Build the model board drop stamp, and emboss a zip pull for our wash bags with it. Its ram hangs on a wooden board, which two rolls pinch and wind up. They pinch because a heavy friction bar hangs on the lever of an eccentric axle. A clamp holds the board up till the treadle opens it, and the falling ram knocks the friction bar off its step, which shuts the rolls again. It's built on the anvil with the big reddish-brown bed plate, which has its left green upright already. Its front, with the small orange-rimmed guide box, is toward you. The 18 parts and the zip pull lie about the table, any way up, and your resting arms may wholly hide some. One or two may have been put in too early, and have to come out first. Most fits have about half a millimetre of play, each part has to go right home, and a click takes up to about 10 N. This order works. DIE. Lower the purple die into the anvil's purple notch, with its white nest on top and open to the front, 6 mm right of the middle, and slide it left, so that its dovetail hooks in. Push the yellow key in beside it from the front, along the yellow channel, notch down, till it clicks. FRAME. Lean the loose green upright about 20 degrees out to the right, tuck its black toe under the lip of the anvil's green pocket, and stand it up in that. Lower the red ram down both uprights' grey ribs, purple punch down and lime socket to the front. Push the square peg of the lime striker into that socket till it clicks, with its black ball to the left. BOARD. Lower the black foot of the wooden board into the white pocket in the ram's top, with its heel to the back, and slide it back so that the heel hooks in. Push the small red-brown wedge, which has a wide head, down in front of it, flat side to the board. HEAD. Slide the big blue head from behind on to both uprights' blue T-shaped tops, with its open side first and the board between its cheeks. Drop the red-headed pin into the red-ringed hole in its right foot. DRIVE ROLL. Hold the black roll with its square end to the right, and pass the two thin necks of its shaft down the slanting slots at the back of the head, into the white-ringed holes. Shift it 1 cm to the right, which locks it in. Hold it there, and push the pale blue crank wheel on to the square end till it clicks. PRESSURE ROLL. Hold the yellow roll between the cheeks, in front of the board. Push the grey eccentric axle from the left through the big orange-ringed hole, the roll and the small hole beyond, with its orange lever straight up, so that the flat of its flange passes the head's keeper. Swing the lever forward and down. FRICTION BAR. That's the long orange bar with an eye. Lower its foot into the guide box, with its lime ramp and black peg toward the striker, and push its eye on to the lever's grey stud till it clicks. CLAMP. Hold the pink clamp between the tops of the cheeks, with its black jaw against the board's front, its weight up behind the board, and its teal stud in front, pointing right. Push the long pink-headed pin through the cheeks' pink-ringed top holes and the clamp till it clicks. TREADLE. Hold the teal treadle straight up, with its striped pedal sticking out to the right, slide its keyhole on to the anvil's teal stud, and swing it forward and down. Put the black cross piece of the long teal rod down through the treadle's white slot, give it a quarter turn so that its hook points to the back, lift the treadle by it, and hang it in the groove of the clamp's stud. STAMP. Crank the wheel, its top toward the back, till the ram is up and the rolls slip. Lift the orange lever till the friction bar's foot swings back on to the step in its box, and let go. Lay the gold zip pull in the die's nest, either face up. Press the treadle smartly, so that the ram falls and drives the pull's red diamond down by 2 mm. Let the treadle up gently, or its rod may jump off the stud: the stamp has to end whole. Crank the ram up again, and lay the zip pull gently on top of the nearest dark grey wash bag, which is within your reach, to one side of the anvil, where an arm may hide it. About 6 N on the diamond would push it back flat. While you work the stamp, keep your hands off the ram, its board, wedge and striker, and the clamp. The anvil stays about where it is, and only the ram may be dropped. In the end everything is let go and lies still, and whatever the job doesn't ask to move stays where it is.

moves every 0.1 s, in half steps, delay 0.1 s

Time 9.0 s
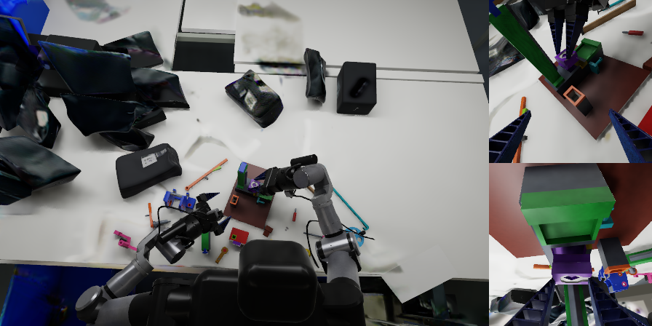C568 R513803350440579512467489406044e581759281 L486796329568545558545538419103e398749237

R501512498
R504510501e512496500
R506506502e513494502
R508504503
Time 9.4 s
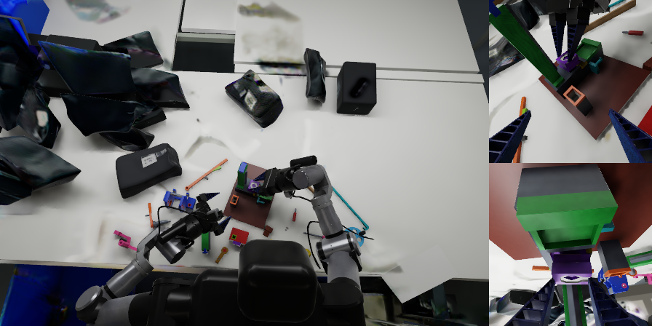C568 R513805350440579512467489406044e582759280 L486796329568545558545538419103e398749237

R504500501
R506500502
R508502503
R503504502504500491490
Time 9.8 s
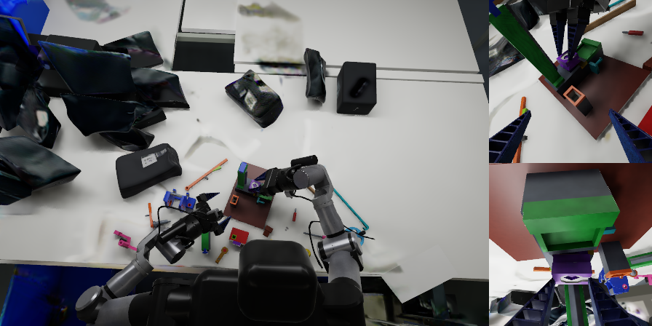C568 R514805350440579512467489406044e582758281 L486796329568545558545538419103e398749237

R500506500509500482490
R498506499511500479490
R500506500511500479490
R500508500507500486490
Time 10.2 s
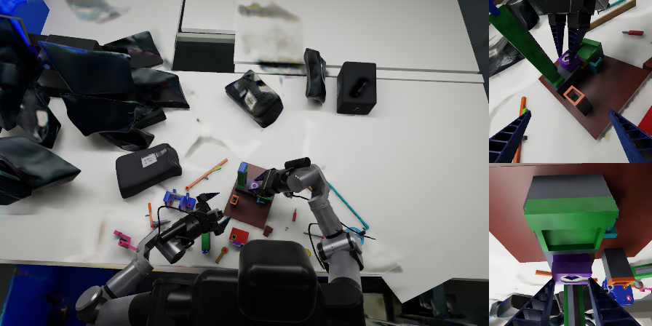C568 R513806350449585516466498406044e582759281 L486796329568545558545538419103e398749237

R500508500
R502506501
R502506501
R502506501
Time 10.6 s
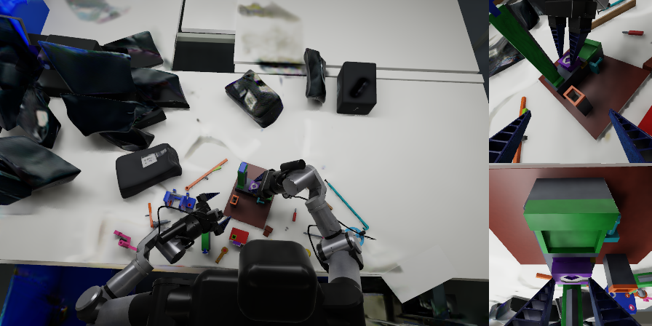C568 R513807350453586518466501406044e582759281 L486796329568545558545538419103e398749237

R502504501
R502504501
R504504501
R504504501
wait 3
R498500503
R493500503
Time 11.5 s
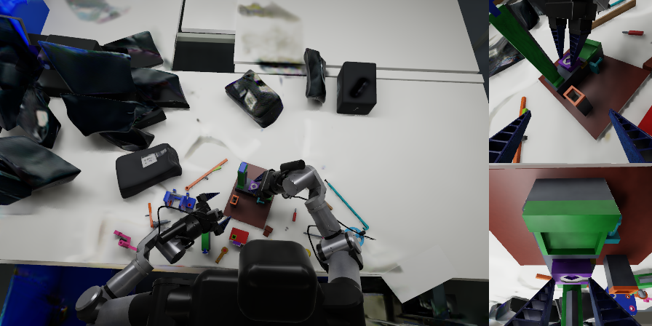C568 R513808350453586518466501406044e581759281 L486796329568545558545538419103e398749237

R490500505
R488498507
R492498505
R496498502
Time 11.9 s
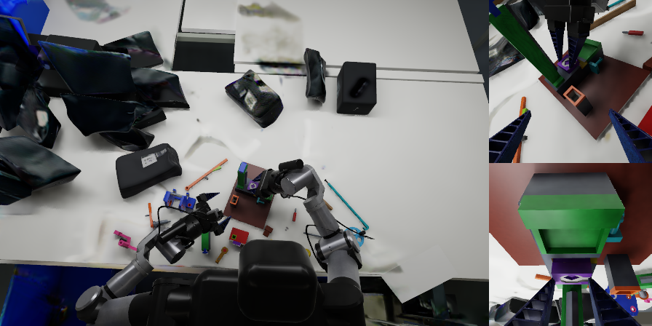C568 R512808350453587518466501406044e580759281 L486796329568545558545538419103e398749237

R496498502
R496498502
R496498502
R496498502
R496498502
R500500500
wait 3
R499500502500500500514
R499500502500500500508
R500500500500500500506
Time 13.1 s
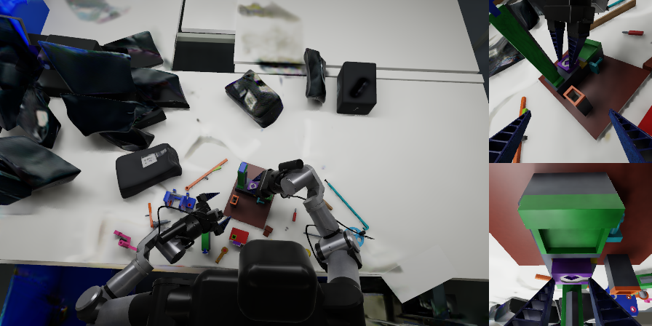C568 R512809351453587518466501406048e580759281 L486796329568545558545538419103e398749237

R498498499
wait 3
R508482495
R517464492
R523454494
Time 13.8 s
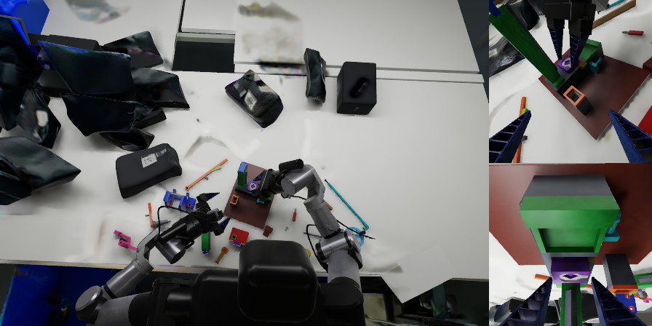C568 R513807350454587517466501406051e581758281 L486796329568545558545538419103e398750237

R525456495
R514474497 L527496499516498505500
R504490501 L554490497531496511500
L573486488541498507500
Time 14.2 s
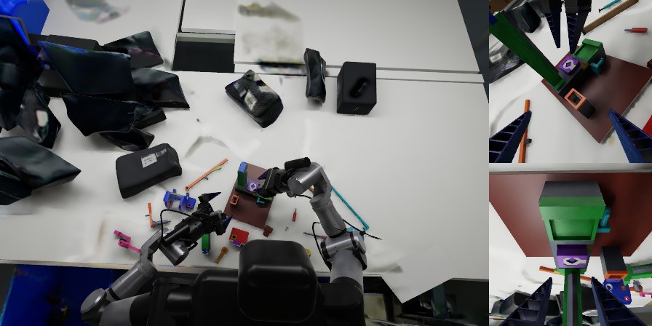C568 R517800349453587518466501406051e585757281 L489795329566542562544546423103e402754233

L574486481546502506500
L568492473545510501460
L557496468543518500460
L543502466540528500460
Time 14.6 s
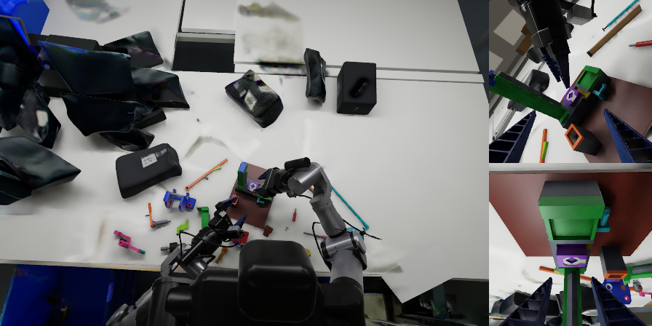C568 R516800349453587518466501406051e585757281 L504791325568521570539571441081e415764225

L536500466536536500469
L527500470531542501481
L524498470527546503493
L519500474524548506500
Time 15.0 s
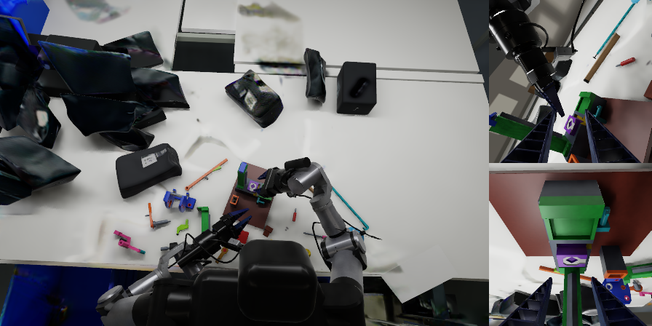C568 R516800349453587518466501406051e585757281 L511789318585504553526584452041e407759238

L519500474521550509500e479458606
L516504475516550513500e490456603
L514504478515550514500
L516510479512550518500
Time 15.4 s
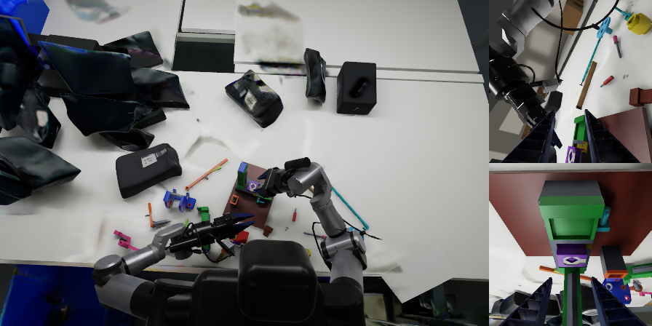C568 R516800349453587518466501406051e585757281 L516789312598505520504591458040e403750261

L516516479512548522500
L517518478511546527500
L519520479510544528500
L520518480512544529500
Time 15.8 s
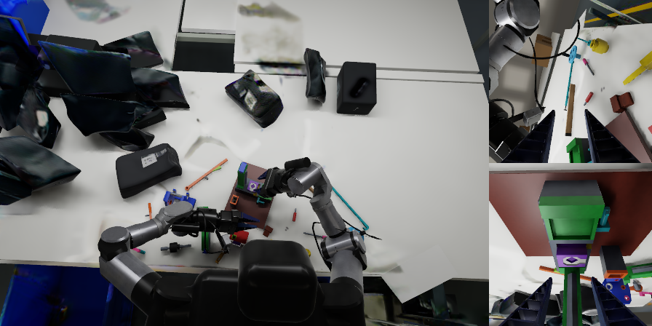C568 R516800349453587518466501406051e585757281 L519792306597521487476592468040e407739280

L521518478511544531500
L521518478511540534500
L522518476515538536500
L520520477516536537500
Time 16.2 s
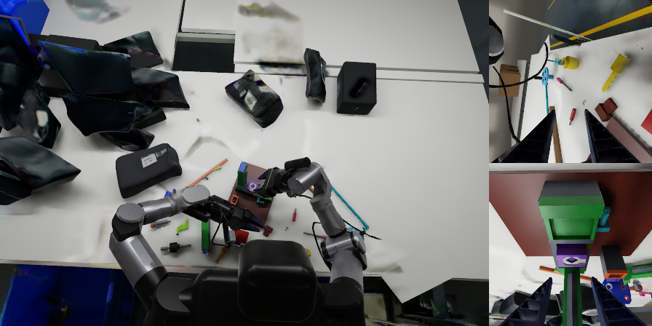C568 R516800349453587518466501406051e585757281 L523796301582544462448584486040e418728296

L517520478518534538500
L513524477522532540500
L512524474523530541500
L510524473524526540500
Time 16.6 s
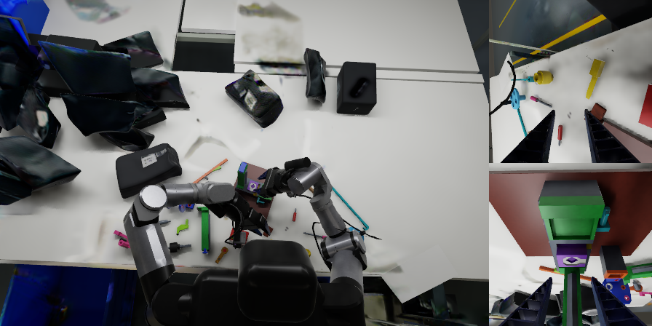C568 R516800349453587518466501406051e585757281 L527801297555569454426566510040e436714306

L509524472527526539500e603440514
L505526467531522540500e609442502
L505526463533520538500
Re500500500 L501514477519514522500e573464490
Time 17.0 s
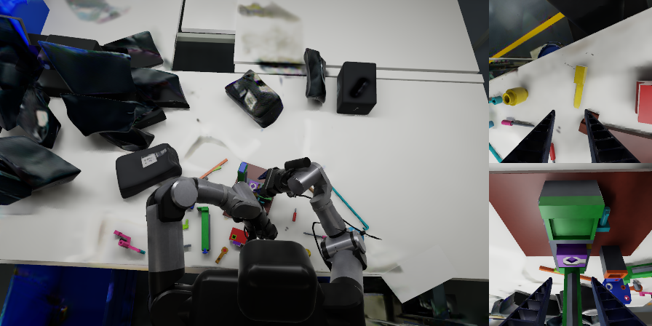C568 R516800349453587518466501406051e585757281 L529807291526590464413538532040e456702309

Re500500500 L499504494507506507500e513500499
L495514485517504514500
Re500500500 L499512483517504511500e549478487
Re500500500 L497504486507508504500e514500497
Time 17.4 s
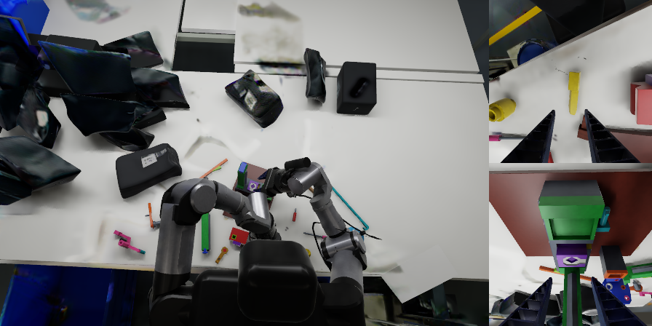C568 R516800349453587518466501406051e585757281 L528810288514595474412524540040e467696307

Re500500500 Le486518507
Re500500500 L504500498e487520506
Re500500500 Le487520506
Re500500500 Le487520506
